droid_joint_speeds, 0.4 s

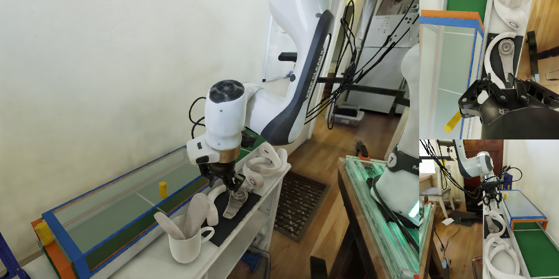R joints 18 27 -6 -136 -51 159 -19, 474 79 112, 13 -29 -95, -98 12 -17, 53. Camera 318 571 514, 33 -85 -42, -93 -36 0

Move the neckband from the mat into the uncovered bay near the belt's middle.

[-0.06, 0.11, 0.14, 0.16, -0.08, -0.10, -0.73, 0.39]
